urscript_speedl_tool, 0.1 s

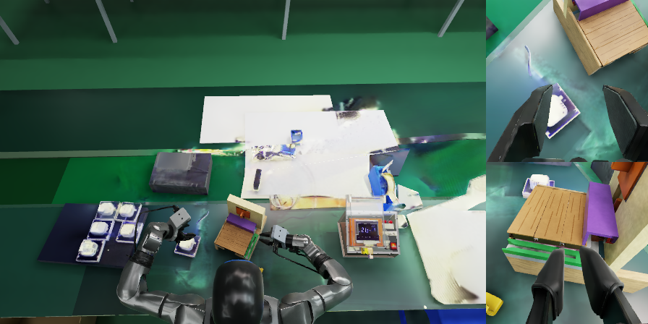R 62 1065 385, -90 36 25, 24 -8 97, 15. L -203 992 386, 54 77 34, 61 -8 -79, 45. Camera 1178, -1 82 57, 100 1 0

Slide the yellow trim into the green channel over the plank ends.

speedl(in_tool([-0.021, -0.061, 0.001, 0.50, -0.29, -0.42]), a=5) # right
rq_move(204) # right
speedl(in_tool([0.000, 0.000, 0.000, 0.00, 0.00, 0.00]), a=5) # left
rq_move(112) # left
